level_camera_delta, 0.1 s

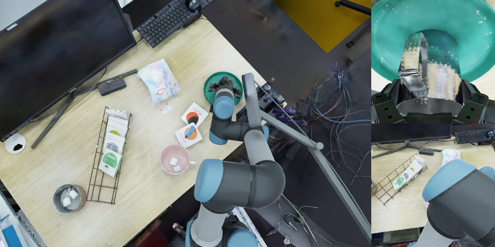R 184 1304 467, 13 80 58, -97 -1 23, 70. Camera 1372, 1 98 22, 100 -1 0

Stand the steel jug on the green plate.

R499501499499500499515
